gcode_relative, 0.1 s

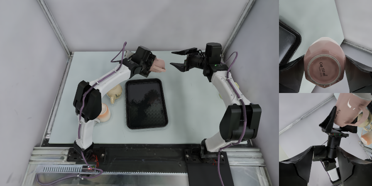R 412 -145 310, 61 71 -35, -53 4 -85, 51. L 467 -35 202, 74 -23 -64, 54 -37 75, 78. Camera -178 4 947, 52 3 -86, 2 -100 -2

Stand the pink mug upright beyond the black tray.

T1 G91 G1 X0.0 Y1.6 Z-1.5 A0.0 B0.1 C-0.1 S50.4
T2 G91 G1 X2.0 Y3.0 Z-1.2 A-0.5 B0.2 C0.8 S37.3
